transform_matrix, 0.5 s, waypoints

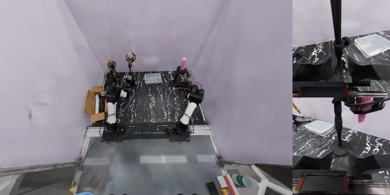R 516 -379 65, 82 58 -1, 58 -82 -2, 55. L 563 163 83, 96 -27 1, -27 -96 -1, 54. Camera -197 -22 977, 50 2 -87, 1 -100 -2
right matrix: 0.022 0.578 0.815 0.516 -0.008 -0.816 0.579 -0.379 1.000 -0.019 -0.013 0.065; gripper: 0.055
left matrix: -0.014 -0.268 0.963 0.563 -0.011 -0.963 -0.268 0.163 1.000 -0.014 0.011 0.083; gripper: 0.054

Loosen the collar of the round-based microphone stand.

right matrix: 0.018 0.566 0.824 0.527 -0.007 -0.824 0.566 -0.369 1.000 -0.016 -0.011 0.056; gripper: 0.056
left matrix: 0.018 -0.264 0.964 0.563 -0.001 -0.964 -0.264 0.162 1.000 0.004 -0.018 0.076
